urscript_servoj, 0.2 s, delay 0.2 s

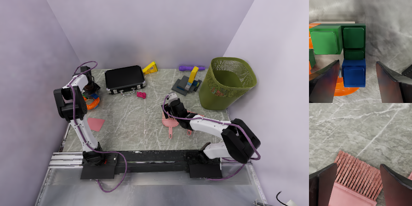R joints 39 80 32 10 17 5, 301 -122 74, 78 25 -58, 37 -92 10, 70. L joints 13 122 93 -42 -16 -38, 442 431 46, 26 34 -90, 80 -60 0, 60. Camera -122 7 858, 52 -3 -86, -2 -100 2
servoj([0.6778, 1.3961, 0.5610, 0.1796, 0.2991, 0.0897]) # right
rq_move(52) # right
servoj([0.2201, 2.1274, 1.6270, -0.7315, -0.2837, -0.6643]) # left
rq_move(81) # left

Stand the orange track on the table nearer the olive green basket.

servoj([0.6012, 1.6334, 0.7830, 0.3084, -0.0639, -0.0909]) # right
rq_move(50) # right
servoj([0.2209, 2.1279, 1.6203, -0.7315, -0.2793, -0.6614]) # left
rq_move(94) # left
